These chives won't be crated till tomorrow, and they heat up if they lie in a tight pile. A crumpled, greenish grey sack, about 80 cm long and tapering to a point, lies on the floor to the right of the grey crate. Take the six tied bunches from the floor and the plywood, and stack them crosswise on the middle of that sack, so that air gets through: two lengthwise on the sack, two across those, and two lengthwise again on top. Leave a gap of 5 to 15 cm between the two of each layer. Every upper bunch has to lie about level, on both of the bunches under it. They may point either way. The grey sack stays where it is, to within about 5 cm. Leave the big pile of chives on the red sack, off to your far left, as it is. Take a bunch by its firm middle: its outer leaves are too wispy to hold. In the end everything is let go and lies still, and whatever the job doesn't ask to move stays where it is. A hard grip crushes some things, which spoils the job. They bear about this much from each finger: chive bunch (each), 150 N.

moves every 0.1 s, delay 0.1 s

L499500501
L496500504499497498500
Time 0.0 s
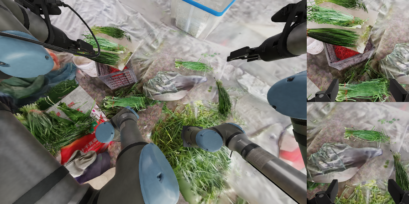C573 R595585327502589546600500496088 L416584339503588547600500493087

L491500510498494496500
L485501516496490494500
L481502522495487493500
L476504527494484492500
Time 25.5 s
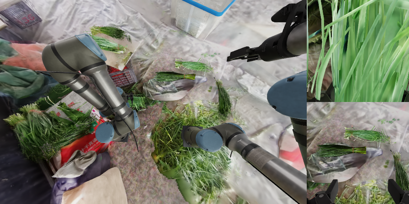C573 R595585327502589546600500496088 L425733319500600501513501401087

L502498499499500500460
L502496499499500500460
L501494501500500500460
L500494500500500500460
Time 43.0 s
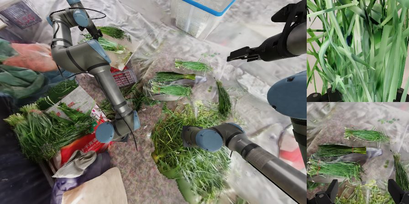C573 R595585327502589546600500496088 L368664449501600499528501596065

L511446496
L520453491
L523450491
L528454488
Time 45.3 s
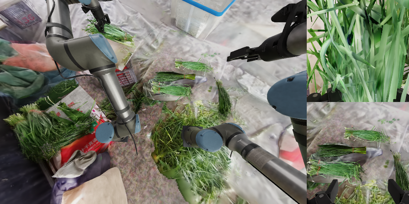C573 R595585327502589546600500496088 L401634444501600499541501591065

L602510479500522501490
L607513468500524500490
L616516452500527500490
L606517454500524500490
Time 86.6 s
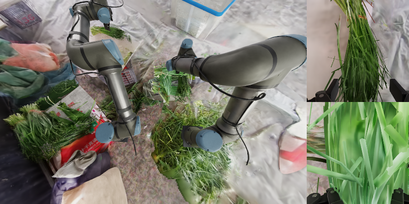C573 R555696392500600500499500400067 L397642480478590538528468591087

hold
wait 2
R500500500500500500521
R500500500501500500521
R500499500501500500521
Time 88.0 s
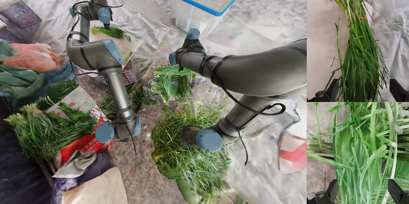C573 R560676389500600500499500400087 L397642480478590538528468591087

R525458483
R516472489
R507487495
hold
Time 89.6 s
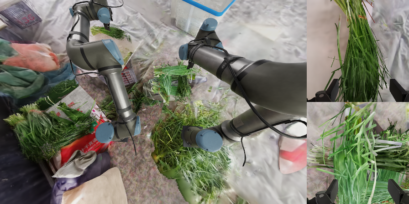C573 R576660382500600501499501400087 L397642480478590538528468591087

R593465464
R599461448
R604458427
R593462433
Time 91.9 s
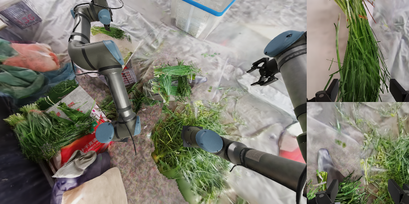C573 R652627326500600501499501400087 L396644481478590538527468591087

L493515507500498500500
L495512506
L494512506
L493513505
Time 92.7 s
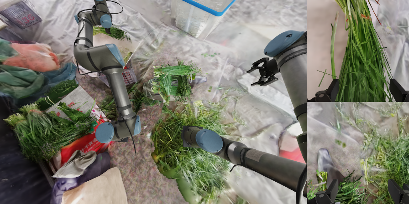C573 R652627326500600501499501400087 L391654486476590538524468592087

L493511505
L495508503
L496507503
L496507503
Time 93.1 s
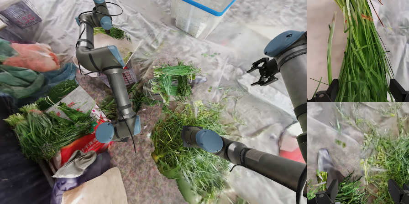C573 R652627326500600501499501400087 L389657488476590538524468592087

L495509504
L495508504
L495508503
L496507502
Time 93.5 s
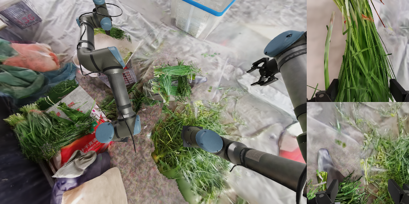C573 R652627326500600501499501400087 L387659489476590538524468592087

L496506502
L497506502
L497505502
L497505501
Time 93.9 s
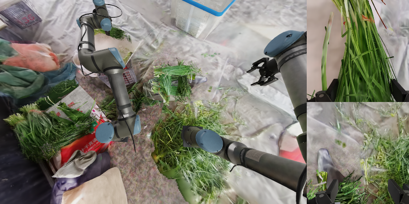C573 R652627326500600501499501400087 L386661490476590538524468592087

L497504502
L497505501
L498504501
L498504501
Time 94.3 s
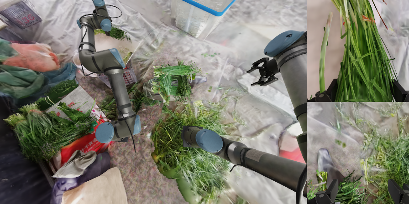C573 R652627326500600501499501400087 L385662490476590538524468592087

L498504502
L498504501
L498504501
L499503501
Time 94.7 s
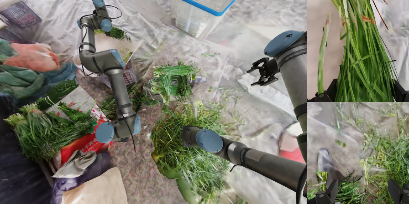C573 R652627326500600501499501400087 L384663491476590538524468592087

L498504501
L498503500
L498504501
L499504501
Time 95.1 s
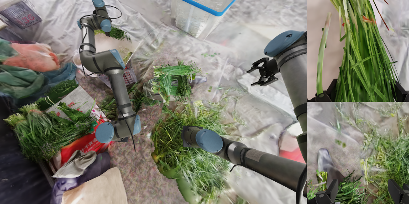C573 R652627326500600501499501400087 L384663491476590538524468592087

L499504501
L499503500
L499502500
hold
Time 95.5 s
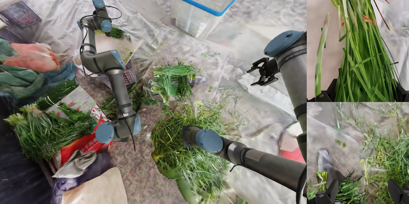C573 R652627326500600501499501400087 L384664491476590538524468592087

hold
L500500499500499500460
L501499498500499500460
L501498498500499501460
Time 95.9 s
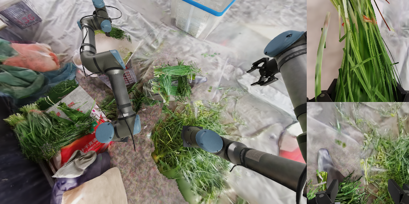C573 R652627326500600501499501400087 L384664491476590538523468592079

L501497497500500501460
L501496498500500500460
L502494498500500500460
L507476491500500500460
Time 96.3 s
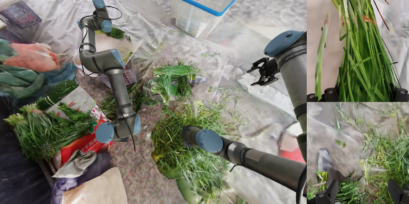C573 R652627326500600501499501400087 L384664491475589538523468592070

L512458484
L519443478
L522443479
L526446477
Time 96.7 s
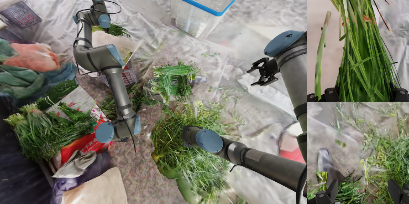C573 R652627326500600501499501400087 L388651485476590537523468592070

L529447477501499500490
L530449476
L530449477
L530448477500499500490
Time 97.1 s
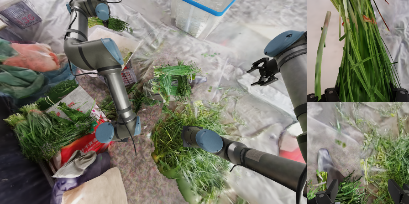C573 R652627326500600501499501400087 L396636477476590537522468592070

L530449477
L530450476
L530449476501499501490
L520466485
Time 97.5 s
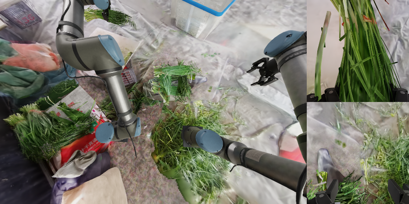C573 R652627326500600501499501400087 L408617468475590536521468593070

L509482493
L501497500
L500497500
L500496500
L501497500
L501497500
L500497500
L500498500
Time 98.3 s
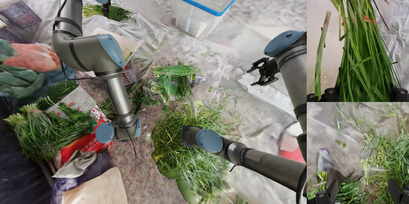C573 R652627326500600501499501400087 L411611465474589537520468593070

hold
hold
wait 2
L507503500
L526510498499499499490
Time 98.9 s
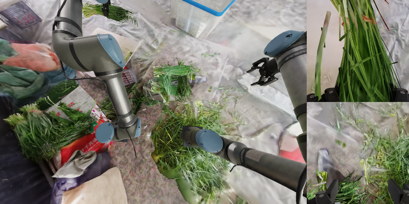C573 R652627326500600501499501400087 L411611465474589537520468592070

L555521494499498498490
L585533488498497497490
L609544479497497496490
L628551467497496497490
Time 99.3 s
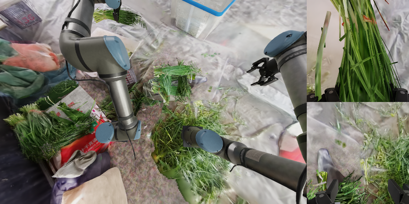C573 R652627326500600501499501400087 L433619462476590535517469593070

L641557451497495497490
L593538464498496499490
L595540453498497499490
L604545437498496500490
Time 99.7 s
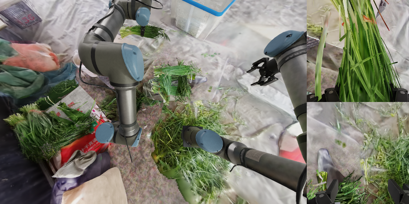C573 R652627326500600501499501400087 L474635448477592531512471595070

L594544441498497500490
L587539434499496500490
L589543419500496501490
L582540424499497501490
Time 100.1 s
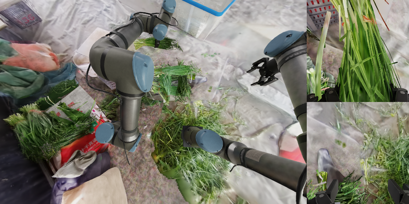C573 R652627326500600501499501400087 L507650426475593528507473596070

L570537421501497502490
L564538413502497502490
L558535419501497502490
L545530424501498502490
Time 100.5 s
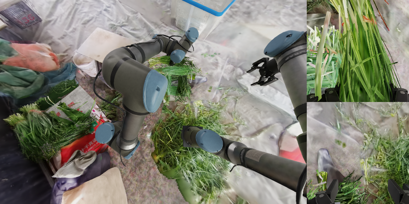C573 R652627326500600501499501400087 L532664398473592528504472596070

L538529421502498502490
L546539396503498502490
L531528415503498502490
L520521436503498502490
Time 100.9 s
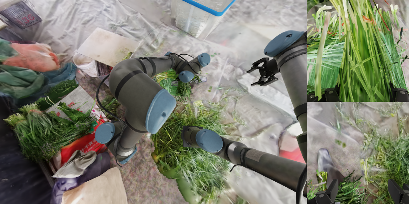C573 R652627326500600501499501400087 L549676364469590530502470595070

L511513460
L504506483
L500502496
hold
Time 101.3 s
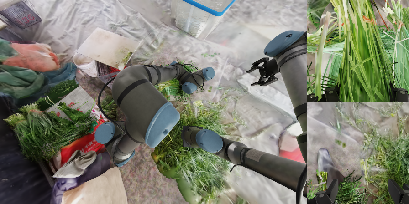C573 R652627326500600501499501400087 L553680350468589531502467595070

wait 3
L499507500
L500512500
L500517500
L499518499
L499517499
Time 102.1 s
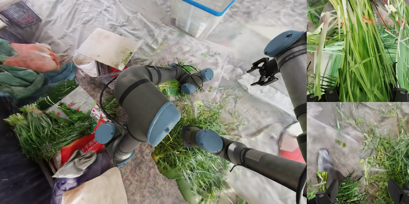C573 R652627326500600501499501400087 L553684350468589531502467594070

L499515499
L500512500
L499511499
L500511500
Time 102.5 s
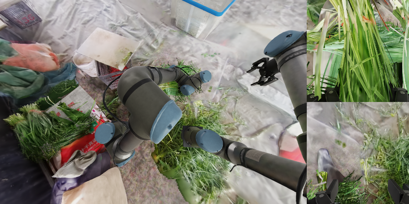C573 R652627326500600501499501400087 L553688350468589531502467594070

L499511499
L499511500
L499509499
L500509500
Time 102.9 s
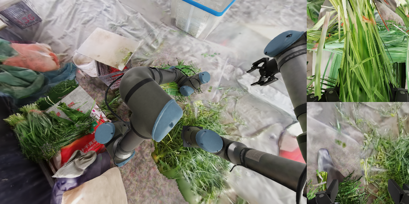C573 R652627326500600501499501400087 L553691350468589531502467594070

L500508499
L500508499
L500506500
L499507499
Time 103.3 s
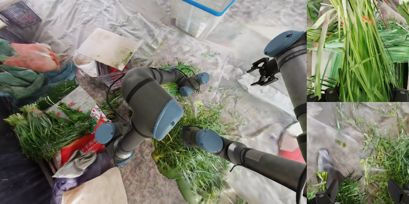C573 R652627326500600501499501400087 L553693350468589531502467594070

L499506499
L499506499
L499506499
L500507499
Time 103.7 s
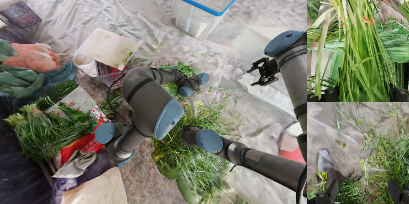C573 R652627326500600501499501400087 L553693350468589532501467594070

L500507499
L499507499
L500506499
L500506499
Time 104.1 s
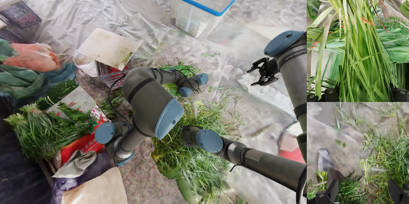C573 R652627326500600501499501400087 L553695350468589532502467594070

L500506499
L500506499
L500506499
L500506499
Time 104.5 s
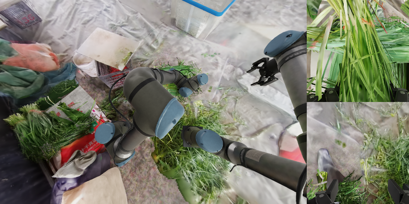C573 R652627326500600501499501400087 L553696350468589532502467594070

L499505499
L499504499
L499503499
L500503498
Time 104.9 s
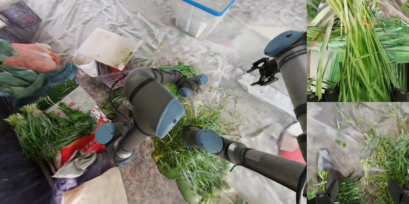C573 R652627326500600501499501400087 L553696350468589532501467594070

L500503498
L500503499
L500502499
hold
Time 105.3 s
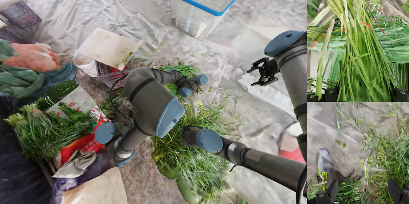C573 R652627326500600501499501400087 L553697350468589531501467595070

hold
hold
L500500499499500499517
L500499500499500499517
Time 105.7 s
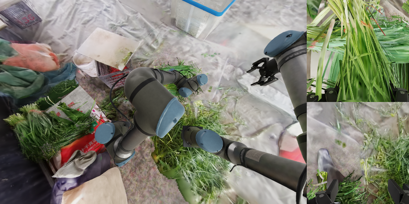C573 R652627326500600501499501400087 L553697350468589531502468595070

L500499500499500499517
L500497501500500500512
L507474494
L515452487
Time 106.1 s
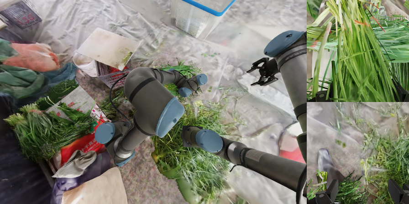C573 R652627326500600501499501400087 L553697349468590530502469595087

L509435487
L497436493
L479438501
L471441506
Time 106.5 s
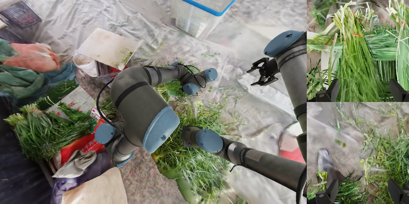C573 R652627326500600501499501400087 L555679346468590530502469595087

L464443509
L464443510
L477463506
L490484503
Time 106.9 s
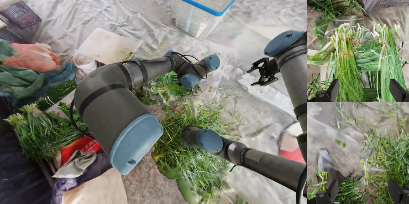C573 R652627326500600501499501400087 L544658348468590530502469595087

hold
hold
hold
hold
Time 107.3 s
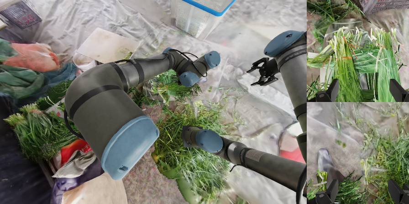C573 R652627326500600501499501400087 L542653349468590530501469595087

hold
hold
hold
hold
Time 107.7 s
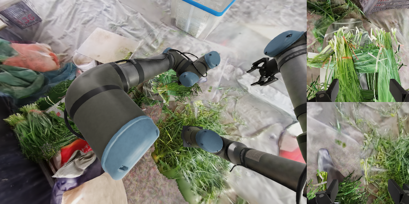C573 R652627326500600501499501400087 L542654349468590530501469595087

hold
hold
hold
hold
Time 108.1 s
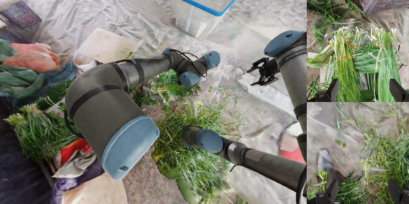C573 R652627326500600501499501400087 L542654349468590530501469595087

done
